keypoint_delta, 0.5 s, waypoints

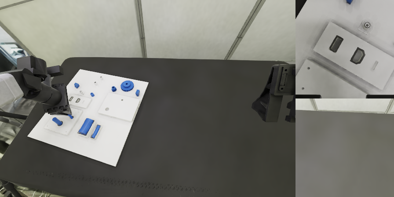R 261 288 165, 2 65 76, 100 0 -3, 73. L -345 481 275, -9 92 37, 98 1 22, 10. Camera 526, -5 82 57, 100 6 0

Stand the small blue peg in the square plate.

R500500500496500500505500500 L507524475478472544497472548
